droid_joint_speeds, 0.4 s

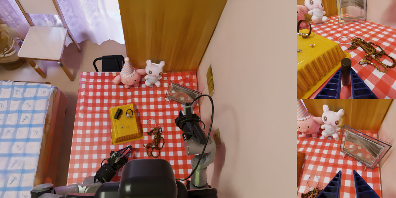R joints -12 -8 -8 -138 -14 87 -93, 446 -226 250, 82 11 -57, 14 -99 1, 24. L joints -14 55 -78 -101 -102 39 -47, 285 82 67, 72 -65 -24, -67 -75 1, 18. Camera 79 -30 1334, 38 -1 -93, -4 -100 -1

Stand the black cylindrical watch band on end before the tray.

[0.00, 0.00, 0.00, 0.00, 0.00, 0.00, 0.00, 0.77, -0.03, -0.04, -0.03, 0.09, -0.06, 0.03, -0.08, 0.68]
